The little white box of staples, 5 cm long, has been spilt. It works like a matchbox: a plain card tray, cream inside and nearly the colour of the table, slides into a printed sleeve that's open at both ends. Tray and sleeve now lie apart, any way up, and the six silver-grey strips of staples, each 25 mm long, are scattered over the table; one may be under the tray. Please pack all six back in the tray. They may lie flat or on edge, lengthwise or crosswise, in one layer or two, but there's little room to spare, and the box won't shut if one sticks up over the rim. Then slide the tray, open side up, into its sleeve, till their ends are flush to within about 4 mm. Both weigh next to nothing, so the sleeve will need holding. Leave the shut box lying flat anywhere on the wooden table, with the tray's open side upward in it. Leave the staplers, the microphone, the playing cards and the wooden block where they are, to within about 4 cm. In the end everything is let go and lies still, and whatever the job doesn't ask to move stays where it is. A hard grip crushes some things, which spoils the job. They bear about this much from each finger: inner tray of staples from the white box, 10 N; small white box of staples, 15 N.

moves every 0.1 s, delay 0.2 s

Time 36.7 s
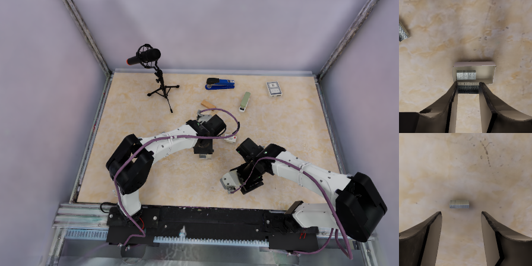C562 R543718309470594485455500589047 L502718344504594534600497495024

L500509498
L500504500
hold
hold
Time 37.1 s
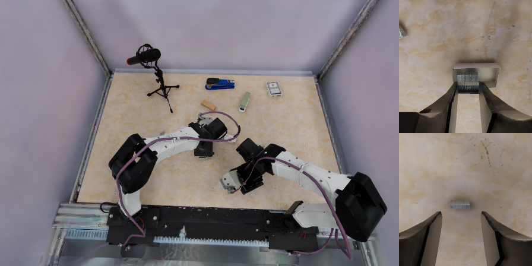C562 R543719309470594485455500589047 L502722343502594534600500495024

hold
hold
hold
L499499500499500500515
L500499499499500500515
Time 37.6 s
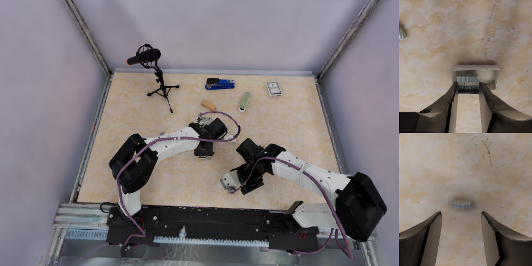C562 R543719308470594484455501589047 L502722343502594535600500495024

L500499499499500500512
hold
hold
hold
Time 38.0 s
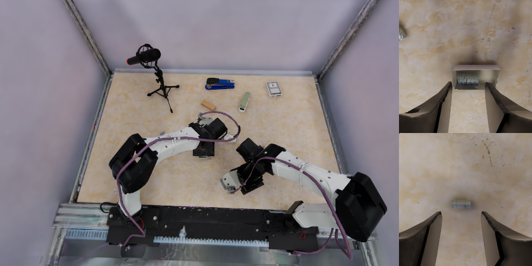C562 R543719308470594484455501589047 L502722343502594535600500495038

R500506500 L493489500499498500500
R501512499 L487478502500495500500
R501515499 L473477502500491499500
R501516499 L463475503501487498500
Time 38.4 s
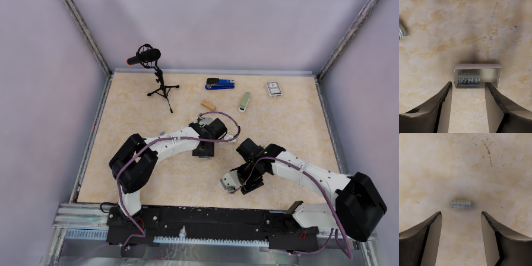C562 R543719308470594484455501589047 L501722342500594533600502495038

R499513501 L459476505503485497500
R498510502 L453485503502484498506
R498509502 L452492502501485500506
R499509501 L453496503501485500505
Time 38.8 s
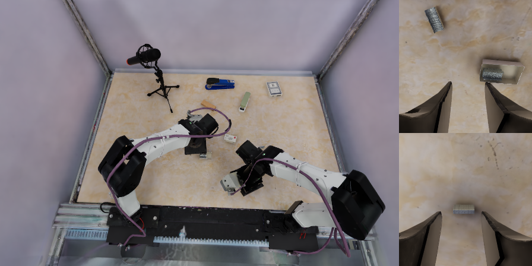C562 R544722308471594484455502589047 L491717343497594533600501507039

R500507500 L455495512502485500500
R500506500 L458493520502485499500
R500504500 L462493524503486499500
R500504500 L463494529502486500505
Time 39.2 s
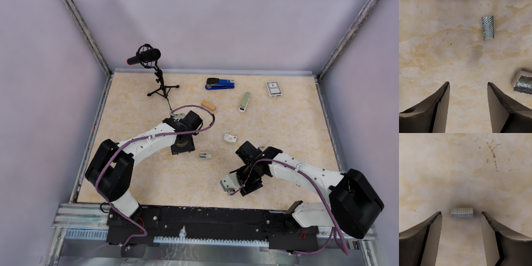C562 R544724308471594484455501589047 L478717345492595531598502522044

R500504500 L467494532502487500505
R500504500 L471493535503488500500
R500503500 L472494539502488500500
L472495538502488500500
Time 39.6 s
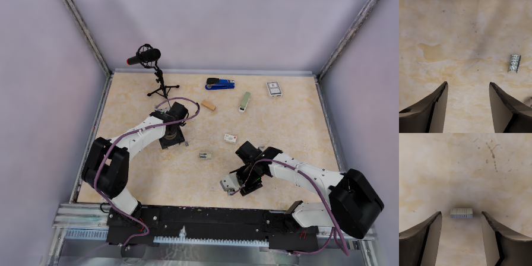C562 R544724308470594484455501589047 L466716353487595530593501538048

L473495535502489500500
L475497530501490500500
L480499524501492500500
L483500522501493500500
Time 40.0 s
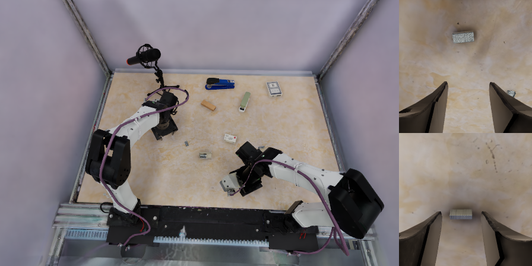C562 R544725308470594485455500589047 L458716364483594528587501550048

L486500518501494500500
L490498515502495500500
L493499512502496500500
L494501510502497500500
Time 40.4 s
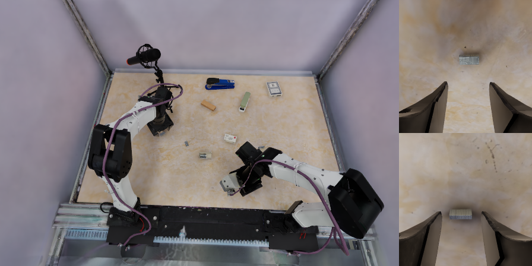C562 R544725308470594485455500589047 L454718369481594527583501556048

L494503510502497500500
L494505511502497500500
L495505513503497500500
L495505513503498500500
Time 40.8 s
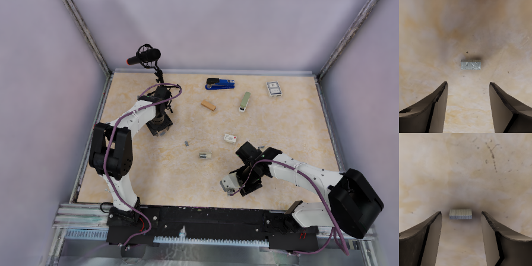C562 R544725308470594485455500589047 L453719370480595525582502557048

L496502512504498500500
L496499511504498500500
L496498510504498500500
L496498508503498500500
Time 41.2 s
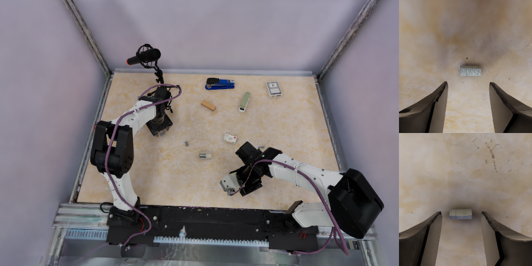C562 R544725308470594485455500589047 L453721371480595525581502558048

L496498508503498500500
L496498507503499500500
L496498507
L497498505
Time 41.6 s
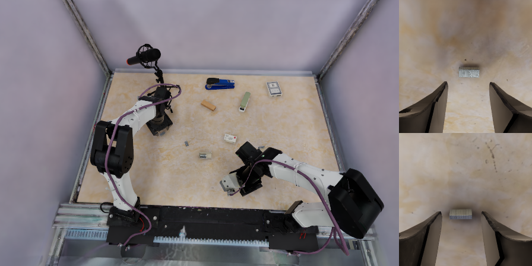C562 R544725308470594485455500589047 L452721372480595526581501558048

L499498503
hold
hold
hold
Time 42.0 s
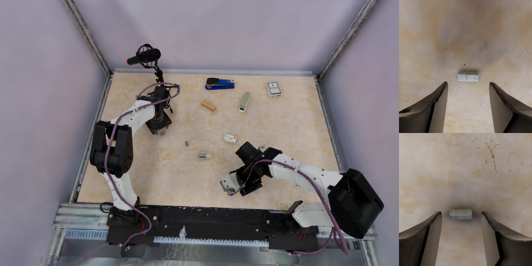C562 R544725308470594485455500589047 L452721373480594527580500559048

R501500499500499500472
R501500499500499500472
R501500499500499500479
R500500499500499501495
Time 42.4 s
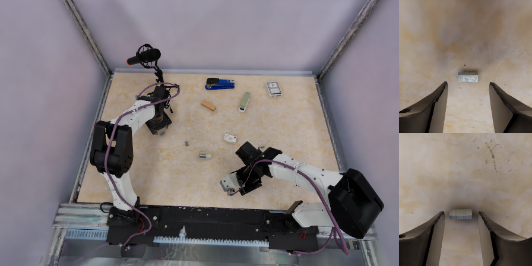C562 R544725308470594485455500589032 L452721373480594527580500559048

R500500499500499500495
R500500499500499500495
R499489500500502500505 L502505499
R498477501500505501500 L503511498500502500500
R493472505500513501500 L503514498
R485468512501520502500 L501518496
R478473518502526502500 L500519493497502501500
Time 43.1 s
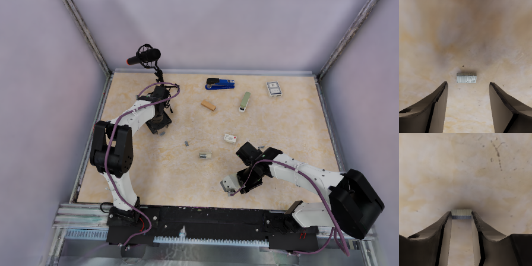C562 R545723307471594484456502590024 L452721374480594529580499559048

R476480519501529501500 L500520493497502501500
R474486520501531501500 L500517492497502501500
R472489523502532501500 L500515492497502501500
R469489526503532503500 L500513492496502501500
